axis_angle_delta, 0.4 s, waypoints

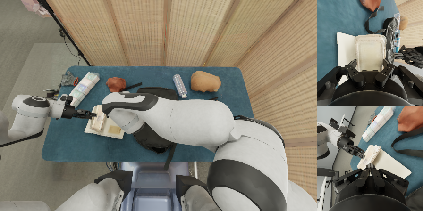R 411 278 141, -3 77 -64, 53 -53 -66, 1. L 404 396 86, 4 -75 -66, 1 -66 75, 85. Camera 224 -11 835, 36 2 -93, 8 -100 1

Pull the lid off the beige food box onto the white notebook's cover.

right position: -0.2 1.2 -1.3; rotation: -0.86 -0.01 -0.52 0.7; gripper: 0.0
left position: 0.0 0.4 -0.7; rotation: 0.79 0.38 0.48 1.2
